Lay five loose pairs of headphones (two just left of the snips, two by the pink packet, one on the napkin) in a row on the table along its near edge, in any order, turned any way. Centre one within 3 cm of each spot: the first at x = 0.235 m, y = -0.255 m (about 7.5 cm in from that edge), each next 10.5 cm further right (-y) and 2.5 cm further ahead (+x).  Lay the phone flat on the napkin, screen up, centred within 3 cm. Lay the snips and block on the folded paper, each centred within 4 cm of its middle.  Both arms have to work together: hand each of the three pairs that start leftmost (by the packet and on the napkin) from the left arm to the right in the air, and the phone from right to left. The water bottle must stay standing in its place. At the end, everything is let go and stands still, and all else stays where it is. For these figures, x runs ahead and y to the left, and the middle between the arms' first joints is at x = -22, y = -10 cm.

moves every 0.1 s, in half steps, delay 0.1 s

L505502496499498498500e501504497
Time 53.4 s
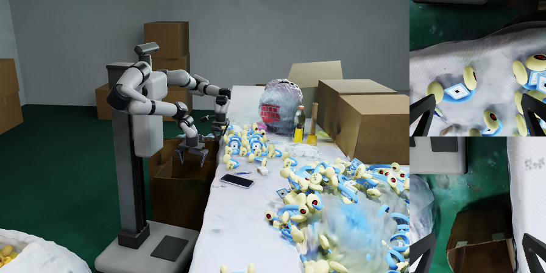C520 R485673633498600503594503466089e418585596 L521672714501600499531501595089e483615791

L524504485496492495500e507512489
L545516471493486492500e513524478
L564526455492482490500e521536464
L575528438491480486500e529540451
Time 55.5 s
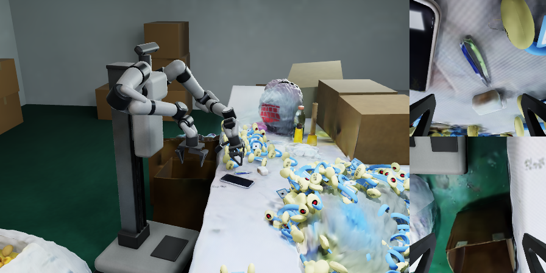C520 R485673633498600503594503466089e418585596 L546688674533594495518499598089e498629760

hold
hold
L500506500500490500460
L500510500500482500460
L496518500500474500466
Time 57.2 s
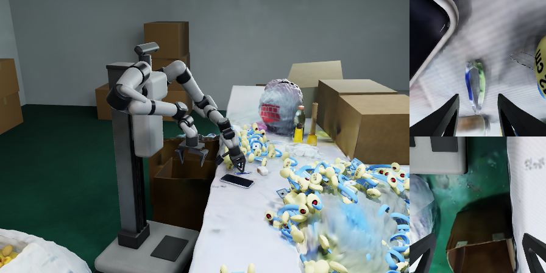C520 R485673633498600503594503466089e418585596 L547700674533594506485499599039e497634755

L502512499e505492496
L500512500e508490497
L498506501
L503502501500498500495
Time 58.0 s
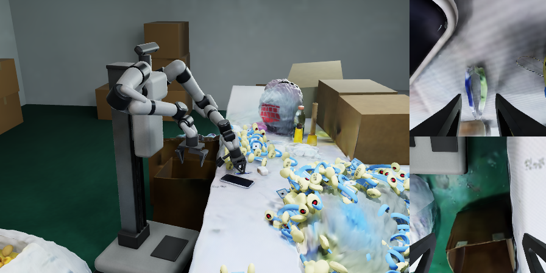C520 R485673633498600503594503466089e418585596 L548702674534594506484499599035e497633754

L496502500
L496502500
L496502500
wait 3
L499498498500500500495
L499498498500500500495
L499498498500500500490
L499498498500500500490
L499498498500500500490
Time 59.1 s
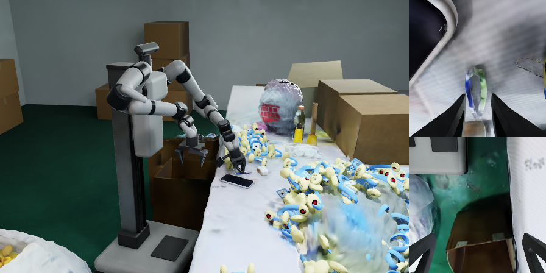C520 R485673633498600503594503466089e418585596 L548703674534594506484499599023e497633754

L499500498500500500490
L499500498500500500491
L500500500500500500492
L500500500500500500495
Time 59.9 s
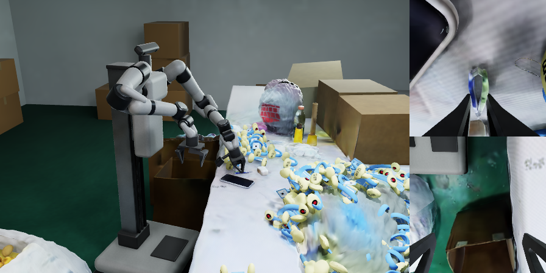C520 R485673633498600503594503466089e418585596 L546701674533594506485499599016e498632755

L503408501499510498500
L510394503499514498500
L515388501499514498500e528418519
L518388502500514496500e528410517
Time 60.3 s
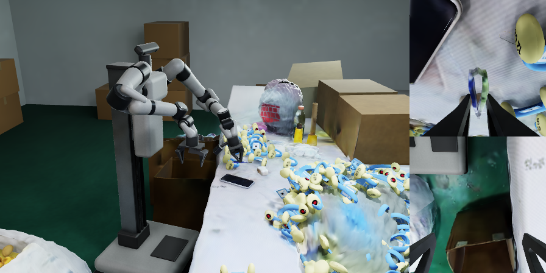C520 R485673633498600503594503466089e418585596 L545685674532595503492499600016e500624759

L515386499500516496500
L508412497499516498500
L509432501499510498500
L506462504e505458507
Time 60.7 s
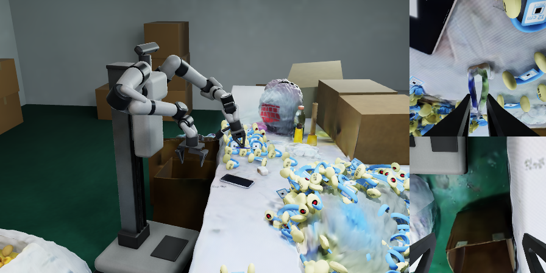C520 R485673633498600503594503466089e418585596 L547667674533595500502499600016e504611761

L501480502e503468503
L503492501
L506498504
L501500504
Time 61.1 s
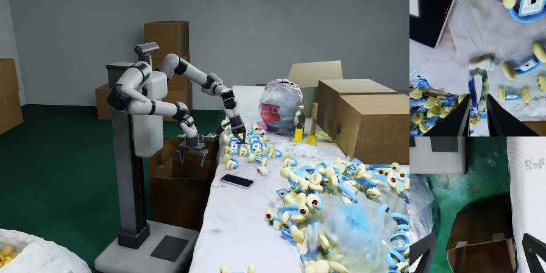C520 R485673633498600503594503466089e418585596 L548662673534594500504499600016e505606761

hold
hold
hold
hold
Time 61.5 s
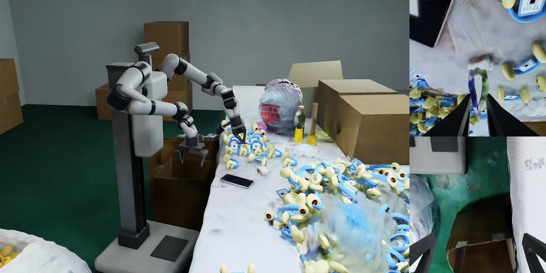C520 R485673633498600503594503466089e418585596 L548662674534594500503499600016e505606761

L515502505497494499500e499502503
L556512524489478500500e496508508
L611524559481458501500e493516515
L668538613476434498500e489522523
L690548662475420495500e485526529
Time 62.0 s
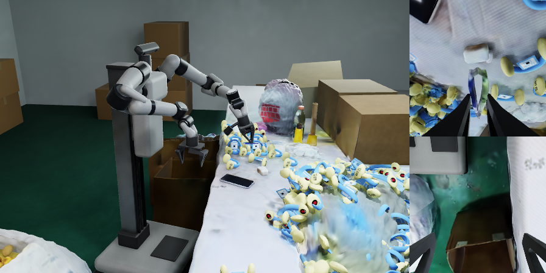C520 R485673633498600503594503466089e418585596 L563664680535594496484511598016e504608763

L687558710473412491500e483530530
L670560757477410485500e480530533
L636560791485412482500e478528534
L593554796490418480500e479526529
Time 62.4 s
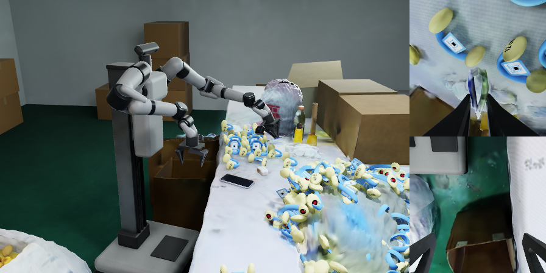C520 R485673633498600503594503466089e418585596 L600672723546589502434532568016e501613769

L550544774495430481500e480522527
L519534717501448485500e484516519
L501522634501468491500e491510510
L498510552501488497500e497504503
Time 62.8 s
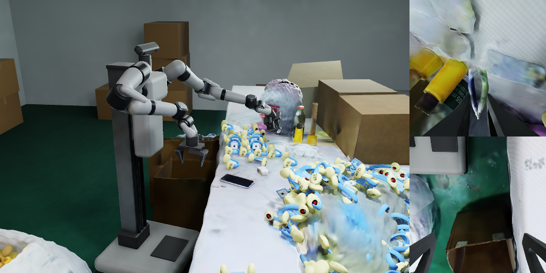C520 R485673633498600503594503466089e418585596 L610679772552583522416544533016e498617774

L499504509
hold
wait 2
L500518506498496501500
L500536513498494501500
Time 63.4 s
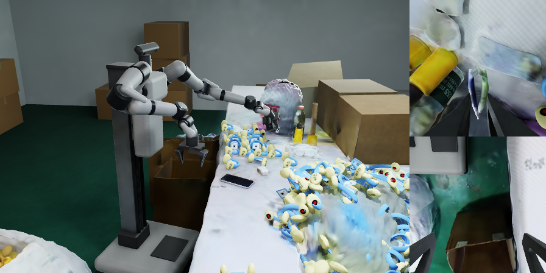C520 R485673633498600503594503466089e418585596 L610681776551583524415544529016e497618774

L500548511
L499548503501498502500
L499530498
L504520494
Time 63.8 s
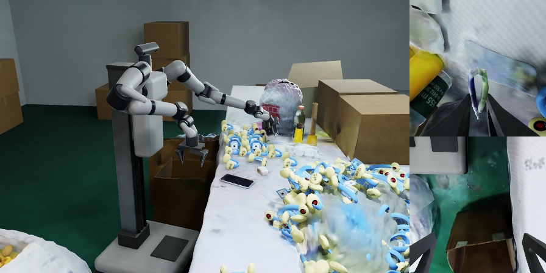C520 R485673633498600503594503466089e418585596 L609690779550583526414543527016e499621770

L508518497
L502522499
L500516494
L502510495
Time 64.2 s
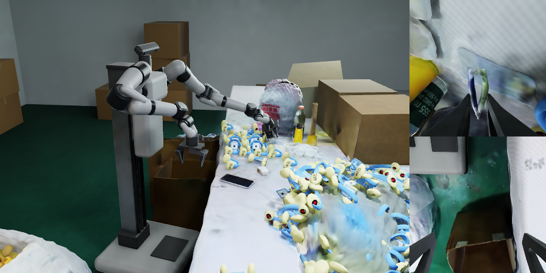C520 R485673633498600503594503466089e418585596 L609694779550583526414543527016e500622766

L504510499
L504510499
L502510495
L502508495
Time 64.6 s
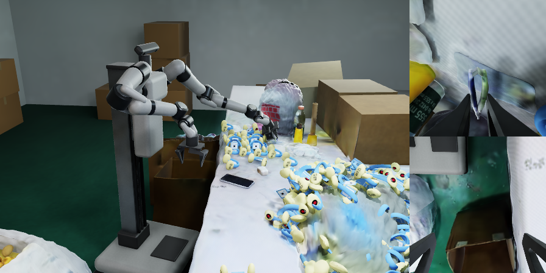C520 R485673633498600503594503466089e418585596 L610696779550583526414543527016e501623764

L503508497
L503506497
L502504495
L502502495
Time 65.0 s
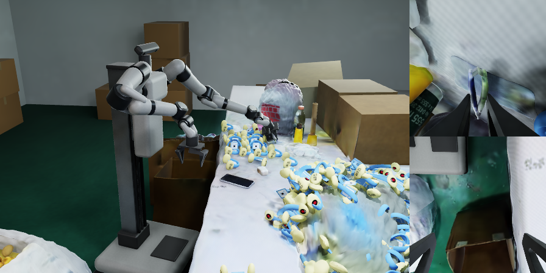C520 R485673633498600503594503466089e418585596 L610698779550583526414543527016e502623762

hold
hold
hold
hold
L501498497500500500514
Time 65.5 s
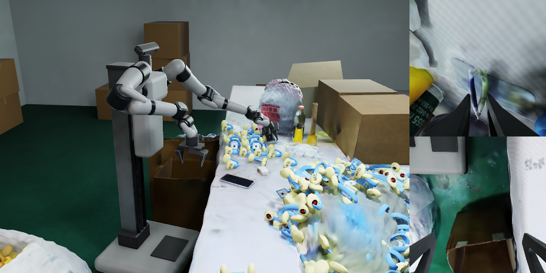C520 R485673633498600503594503466089e418585596 L610698779550583526414544527016e502623762

L499498498500500500514
L500500500500500500510
hold
hold
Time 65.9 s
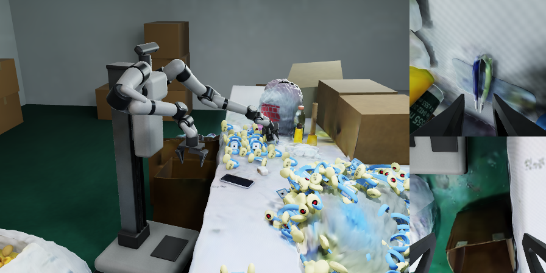C520 R485673633498600503594503466089e418585596 L610698779550583525414544527029e502623762

hold
L497478497
L492456496
L490426497
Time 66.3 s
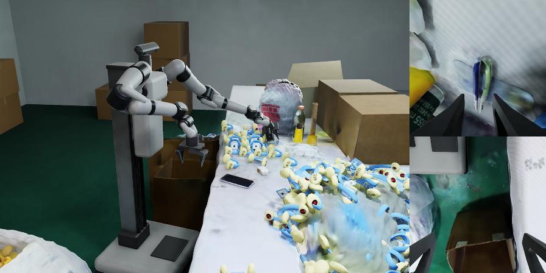C520 R485673633498600503594503466089e418585596 L609696777550583524414544526029e501622765

L486414507
L482408503
L480408499
L480432499501500502515
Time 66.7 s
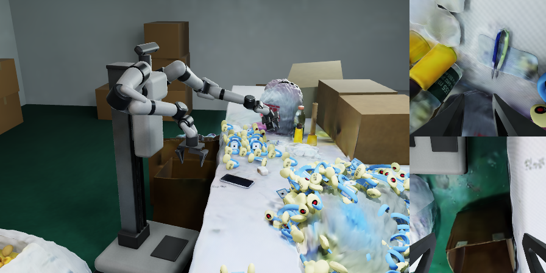C520 R485673633498600503594503466089e418585596 L608677776551582525415545526029e496615777

L485452499501500502515
L490478497501502502509
L494494496
L495502493
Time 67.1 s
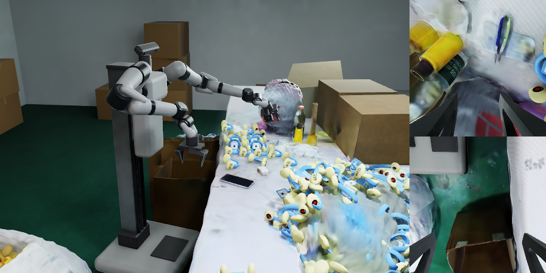C520 R485673633498600503594503466089e418585596 L606669777551582525414545526043e494609782

L497502491
L497504491
L497504491
L498504494
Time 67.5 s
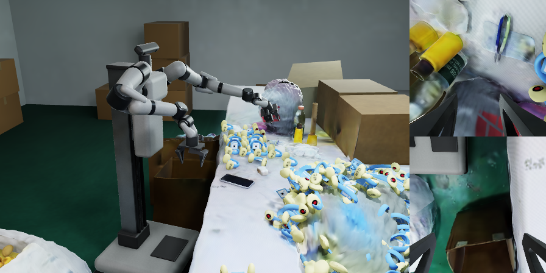C520 R485673633498600503594503466089e418585596 L606669777551582525415545526043e494609782

L497502497
hold
hold
hold
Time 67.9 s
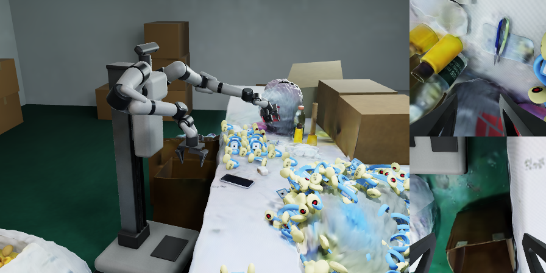C520 R485673633498600503594503466089e418585596 L606669776551582525415545527043e493609782

hold
L501500504502500499500e500500500
L503498509506506498500e499496503
L507496519513516495500e498490505
L510494533519524495500e495484508
L508494544524528495500e495478510
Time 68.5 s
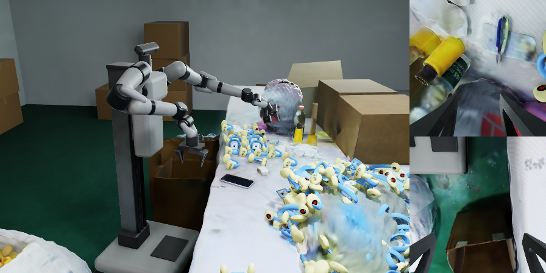C520 R485673633498600503594503466089e418585596 L606669776554581524418544537043e493608783

L501500559526532497500e492474512
L493502567528536500500e490470514
L483502570527540503500e488466515
L468508574525542510500e487462516
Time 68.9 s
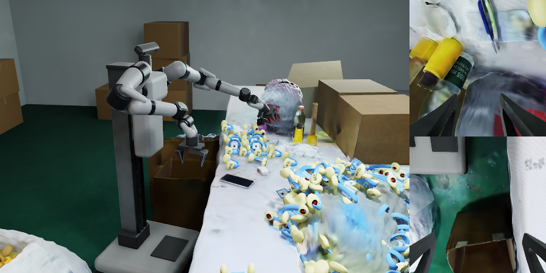C520 R485673633498600503594503466089e418585596 L604672783560577521432535564043e491603785

L447516582523542517500e485462516
L428516588520538525500e484460514
L408516596516534530500e482458515
L393512602511530534500e481458513
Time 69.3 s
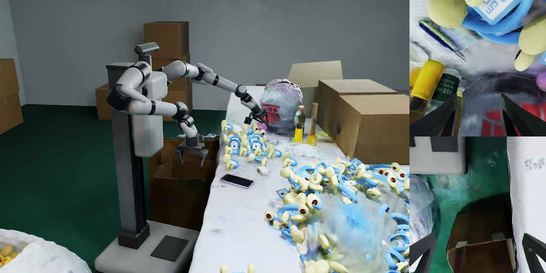C520 R485673633498600503594503466089e418585596 L591677796553584513453517587043e488596788

L379504605506522538500e481460511
L370494604502514540500e481462511
L368482598499508539500e480462510
L368476592499502539500e481466507
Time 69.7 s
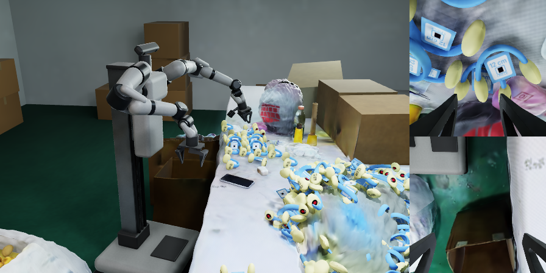C520 R485673633498600503594503466089e418585596 L565680813529596507466504594043e484589791

L377468582498496535500e483470506
L395462567498492529500e485474506
L414464555498490524500e488478502
L436468541498490518500e492484501
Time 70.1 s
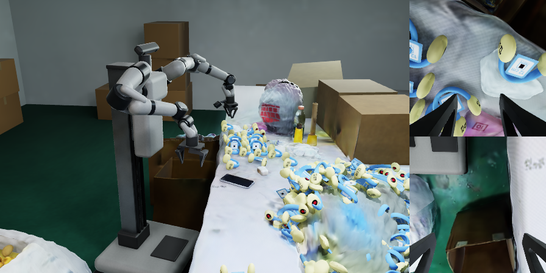C520 R485673633498600503594503466089e418585596 L541676826504600504466497594043e481584792

L463478527499494509500e494490502
L487488516e496494501
L496492512
L500496506
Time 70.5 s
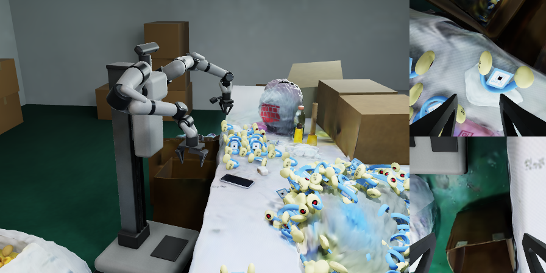C520 R485673633498600503594503466089e418585596 L534672829497600504463496593043e480582792

L502496506
L504494505
L504494505
L501496504
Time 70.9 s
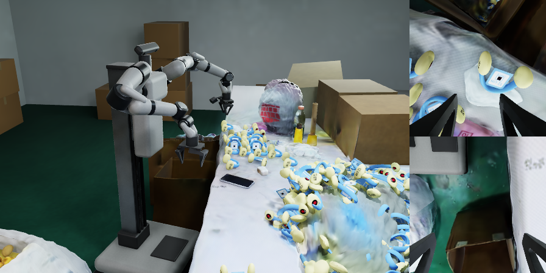C520 R485673633498600503594503466089e418585596 L534672829497600503463496593043e480582792

L500498504
L501498504
L500498504
hold
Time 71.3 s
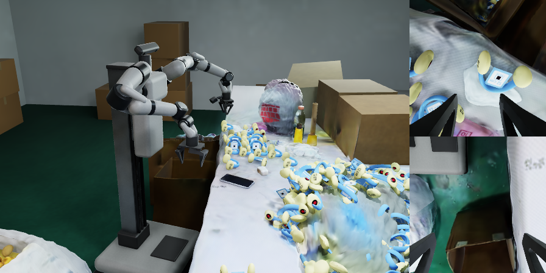C520 R485673633498600503594503466089e418585596 L534672830498600504463496593043e480582792

hold
hold
hold
hold
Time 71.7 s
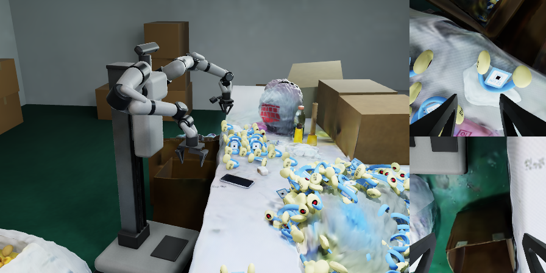C520 R485673633498600503594503466089e418585596 L534672830498600504463496593043e480582792

hold
hold
hold
hold
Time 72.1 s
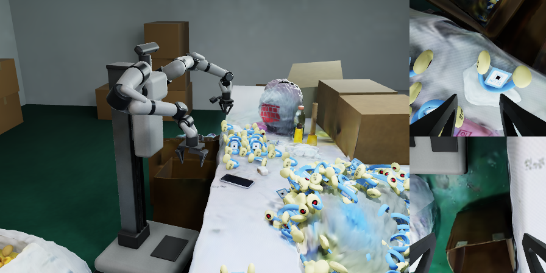C520 R485673633498600503594503466089e418585596 L534672830498600504463496593043e480582792

L501518502504506500500
L500534504510514503500
L499556503517524505500
L498574494517530506500
L498580484514530508500
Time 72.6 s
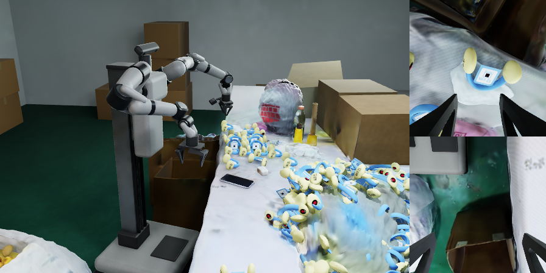C520 R485673633498600503594503466089e418585596 L534676835498599514471486595043e480584792

L497574486511526507500
L500546487506516504500
L500540487501510502500
L501538491503508501500
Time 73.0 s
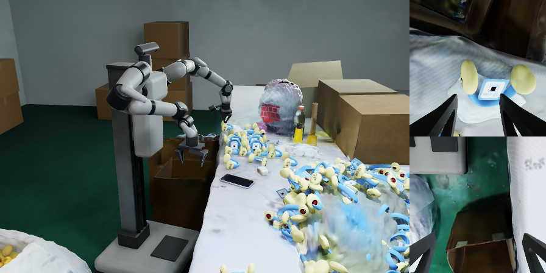C520 R485673633498600503594503466089e418585596 L533687835496598522484478596043e482589792

L499532492
L502530493
L504526500
L503526501
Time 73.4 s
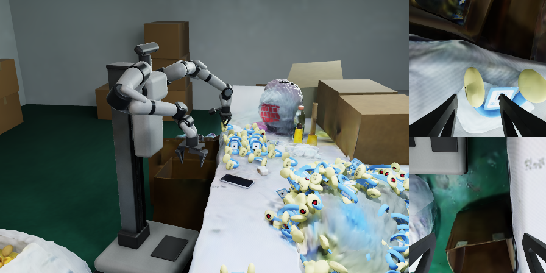C520 R485673633498600503594503466089e418585596 L533692834496597523487477596043e483592792

L499524498
L502518499
L504516499
L504514499
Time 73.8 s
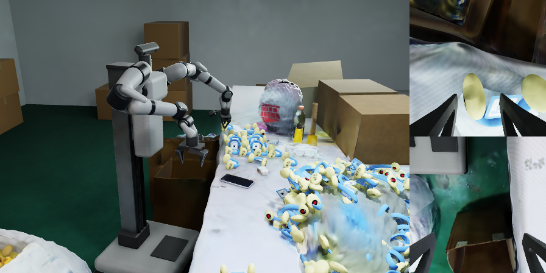C520 R485673633498600503594503466089e418585596 L533696835496597523487476596043e484595792

L504516499
L504512499
L503510497497502499495
L503510497497502499495e494510507
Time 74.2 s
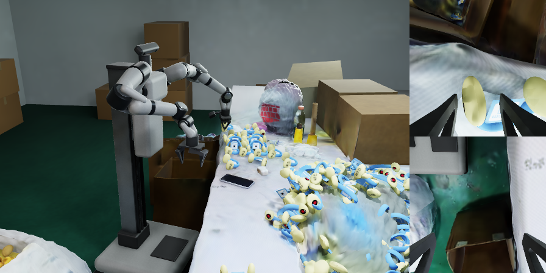C520 R485673633498600503594503466089e418585596 L533697835496597523487477596043e484597791

L504508499499500498494e494508507
L492508496
L495506491
L498506488
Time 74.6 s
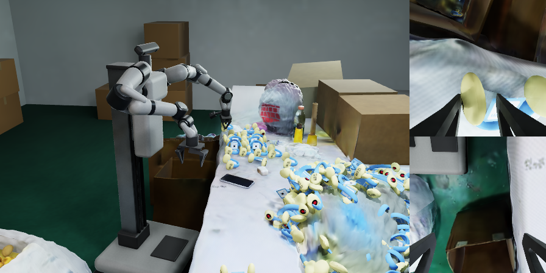C520 R485673633498600503594503466089e418585596 L534698836497597523486477596036e484598792

L498506488
L497504492
L497502497
hold
